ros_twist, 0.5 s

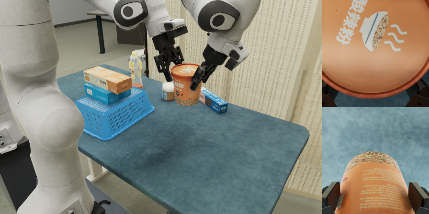R 496 -342 270, -4 40 -92, -99 -13 -1, 73. L 481 -247 278, 6 -38 -93, -99 -14 0, 72. Camera -188 -780 626, 65 58 -49, 67 -74 -1

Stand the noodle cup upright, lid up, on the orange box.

right_twist: {linear: {x: -0.013, y: 0.096, z: 0.039}, angular: {x: -0.01, y: 0.00, z: 0.00}}
right_gripper: {position: 0.073}
left_twist: {linear: {x: -0.014, y: 0.096, z: 0.039}, angular: {x: 0.00, y: 0.00, z: 0.00}}
left_gripper: {position: 0.072}
